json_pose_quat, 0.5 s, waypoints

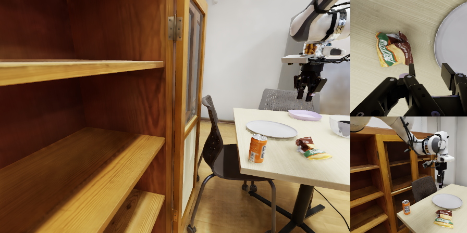R 601 -363 233, 0 0 -100, 98 -22 0, 43. Camera 94 407 385, 90 -31 -31, -32 -95 0
{"arm": {"position": [0.601, -0.363, 0.233], "rotation": [0.001, -0.781, -0.625, -0.001], "gripper": 0.043}}

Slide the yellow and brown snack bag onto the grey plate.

{"arm": {"position": [0.576, -0.371, 0.194], "rotation": [-0.001, -0.919, -0.395, -0.002]}}
